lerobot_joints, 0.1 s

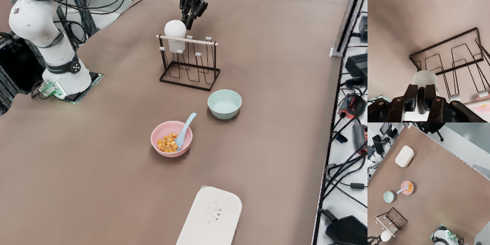R joints 28 25 17 -98 -18 90 -12, 415 295 178, -23 -49 -84, 90 -44 1, 11. Camera 879 -595 741, -35 56 -75, 91 41 -12
{"j1.pos": 27.7, "j2.pos": 25.4, "j3.pos": 16.9, "j4.pos": -97.8, "j5.pos": -18.1, "j6.pos": 90.1, "j7.pos": -12.4, "grip.pos": 17}

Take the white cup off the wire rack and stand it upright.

{"j1.pos": 27.3, "j2.pos": 22.0, "j3.pos": 17.3, "j4.pos": -95.8, "j5.pos": -16.0, "j6.pos": 85.2, "j7.pos": -13.8, "grip.pos": 1}
